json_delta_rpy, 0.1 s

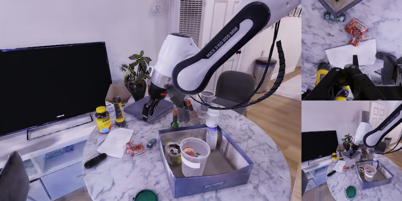R 659 226 238, 33 14 -93, -35 94 2, 47. Camera 238 598 591, 66 -61 -45, -69 -72 -3

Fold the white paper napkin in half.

{"arm": {"position": {"x": 9.9, "y": 7.6, "z": -8.1}, "rotation": {"roll": 0.1, "pitch": -0.5, "yaw": 0.9}, "grip": 0.46}}
